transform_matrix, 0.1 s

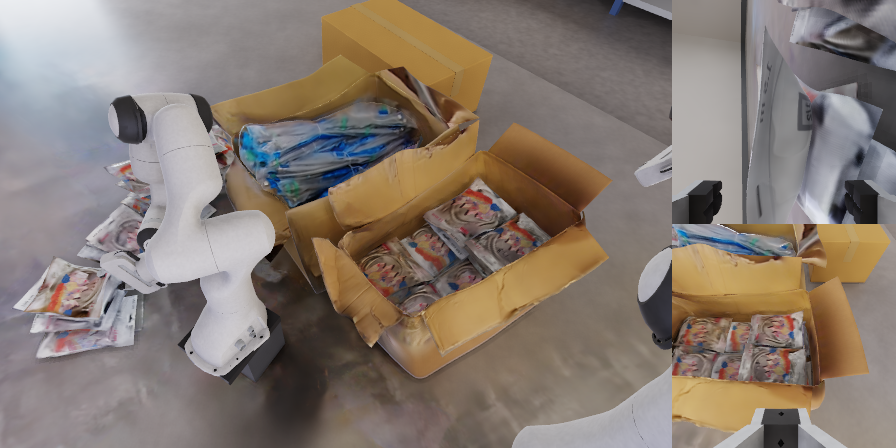R 618 -305 614, 17 44 -88, 93 -37 0, 0. L -87 825 130, -67 67 -31, 22 -22 -95, 75. Camera -297 -109 1257, 52 34 -78, 54 -84 0
right matrix: 0.327 0.930 0.171 0.618 0.820 -0.369 0.439 -0.305 0.471 -0.003 -0.882 0.614; gripper: 0.000
left matrix: 0.706 0.219 -0.673 -0.087 0.708 -0.218 0.672 0.825 0.001 -0.951 -0.309 0.130; gripper: 0.075

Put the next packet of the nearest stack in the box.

right matrix: 0.327 0.929 0.170 0.618 0.820 -0.369 0.438 -0.305 0.470 -0.004 -0.883 0.614
left matrix: 0.706 0.219 -0.673 -0.095 0.708 -0.220 0.671 0.834 -0.001 -0.950 -0.311 0.126; gripper: 0.078
